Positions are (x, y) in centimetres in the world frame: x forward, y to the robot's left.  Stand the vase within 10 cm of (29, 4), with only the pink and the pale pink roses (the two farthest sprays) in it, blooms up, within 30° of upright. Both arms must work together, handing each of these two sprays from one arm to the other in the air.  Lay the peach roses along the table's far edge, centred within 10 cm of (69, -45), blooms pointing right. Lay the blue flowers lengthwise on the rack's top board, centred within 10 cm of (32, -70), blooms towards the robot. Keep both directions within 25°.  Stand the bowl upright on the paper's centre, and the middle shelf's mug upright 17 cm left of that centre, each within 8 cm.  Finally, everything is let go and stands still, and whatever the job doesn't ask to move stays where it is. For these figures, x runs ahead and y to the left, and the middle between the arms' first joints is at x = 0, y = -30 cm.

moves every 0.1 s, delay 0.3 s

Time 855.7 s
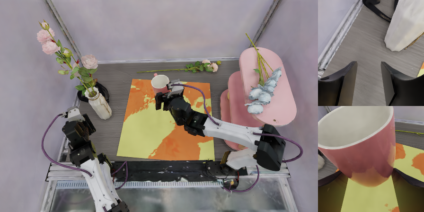C560 R496671367462518591592513536074 L398692341461544581590500544040

R480498503506502511490
R481501503506502511490
R480500504506502512490
R474503505507501513490
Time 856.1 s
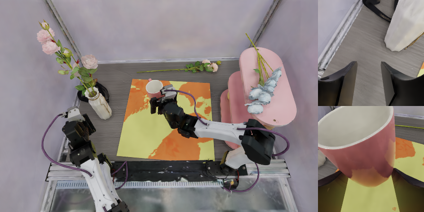C560 R489681367459518590591513539073 L398692341461544581590500544040

R478500503506501511490
R478502502506500511490
R478500503506500512490
R473503504507499513490
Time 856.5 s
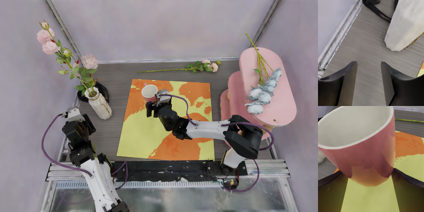C560 R483691368457518589590514541073 L398692341461544581590500544040

R478500503506500511490
R476500503506499511490
R474496504507499513490
R470498506508499514490
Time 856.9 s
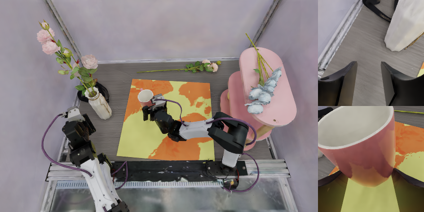C560 R477702368454519587589514544073 L398692341461544581590500544040

R473492506507500513490
R471490506507499514490
R470484507508499515490
R467483509509499517490
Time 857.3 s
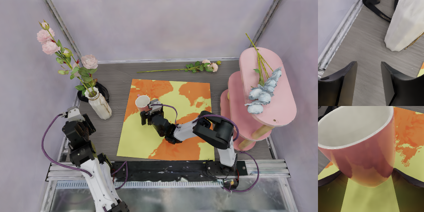C560 R473715367451521584587513547073 L398692341461544581590500544040

R473481508508500515490
R478482506508501514490
R482480506508502513490
R484485505507502511490
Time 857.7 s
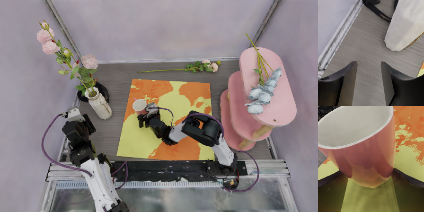C560 R468723368447520582585515551073 L398692341461544581590500544040

R487485504506502509490
R490488503505503507490
R492491503504503506490
R492494503504503505490
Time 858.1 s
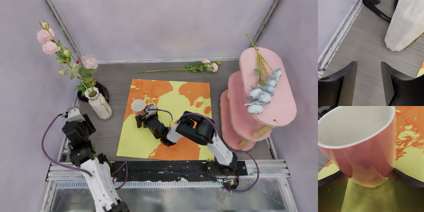C560 R465725369445515582583518552073 L398692341461544581590500544040

R494496502503503504490
R495497502503503503490
R496499501502503502490
R496502501502503502490
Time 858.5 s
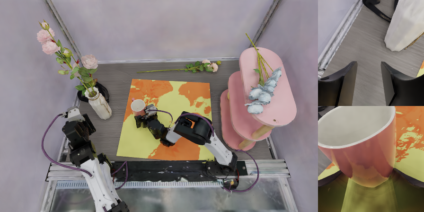C560 R463725369445512583583520552073 L398692341461544581590500544040

R496501501502503501490
R497501501502503501490
R498501500
R498501500
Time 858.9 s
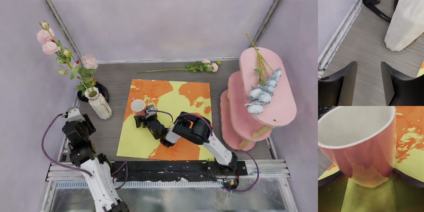C560 R463725369445509583582522552073 L398692341461544581590500544040

R498501500
R498501500
hold
hold
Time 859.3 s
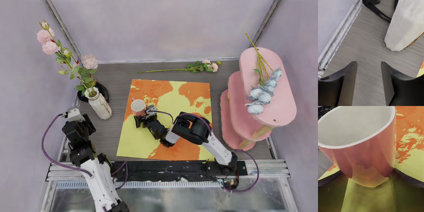C560 R463726369445508583582523552073 L398692341461544581590500544040

hold
hold
hold
hold
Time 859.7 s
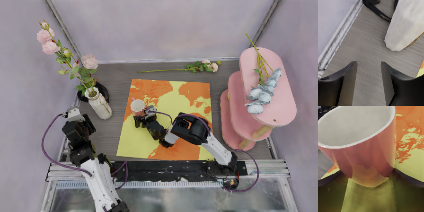C560 R462726369447508584583522551073 L398692341461544581590500544040

R500500500500499499514
R500499500500499499514
R500497500500500499514
R500496500
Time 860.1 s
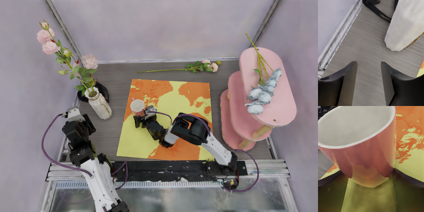C560 R462726369447508584583522551073 L398692341461544581590500544040

R503493496
R506491493
R513486485499500499500
R522483478499501498500
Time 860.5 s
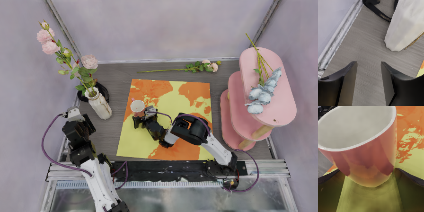C560 R462726369447508584583522551085 L398692341461544581590500544040

R533479477498503495500
R538477481497506492500
R546483488495508487495
R553490492493510483495
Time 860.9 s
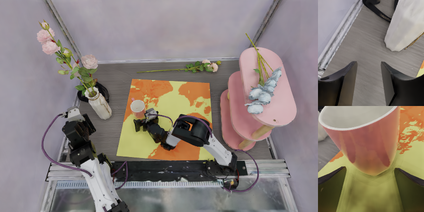C560 R464726363445511583583519552085 L398692341461544581590500544040

R547499495493509484500
R551506496492509482495
R554510496491510481500
R555512496491510481500
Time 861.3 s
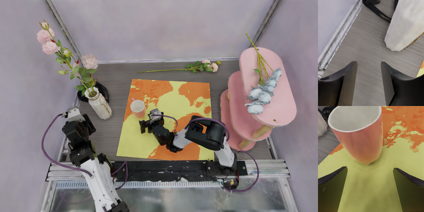C560 R474719359450518585586513549081 L398692341461544581590500544040

R557507496491511481500
R561506497491511481500
R561509498492511481500
R565509497491512480493
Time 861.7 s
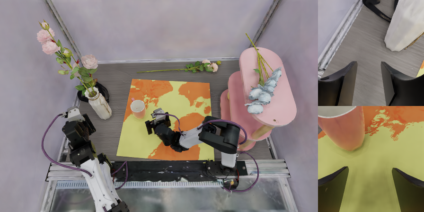C560 R484718356457530585590501545077 L398692341461544581590500544040

R566510496491512479493
R563510495491512480494
R566508495492512479495
R568507493491512478500
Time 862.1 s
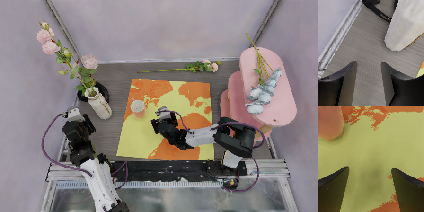C560 R496718356468541585591490539073 L398692341461544581590500544040

R565506493492512479500
R566503492492512479500
R566501492492513479500
R562499493493512481500
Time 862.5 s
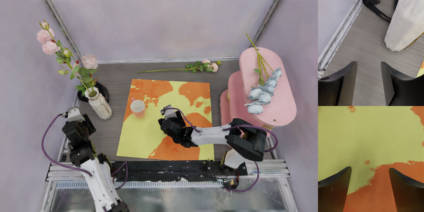C560 R509718355481552583591477535067 L398692341461544581590500544040

R562496493493513481493
R561493492494512481493
R556492493495512482494
R558491491495512481495
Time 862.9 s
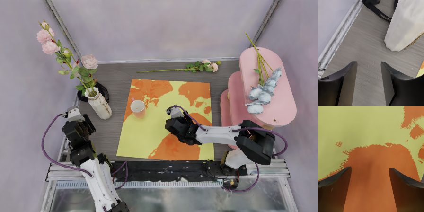C560 R524720353497561579588463531066 L398692341461544581590500544040

R560491490494512480500
R556490491495512482500
R558489489495512481500
R559488488495512480500
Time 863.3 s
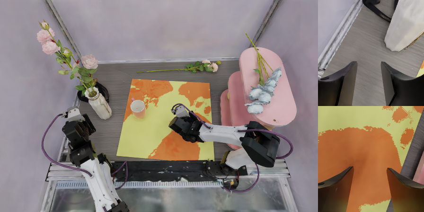C560 R536719351512566574583452529058 L398692341461544581590500544040

R553489489496511481500
R556488487495511480493
R557487486495511479493
R552487487496510481495
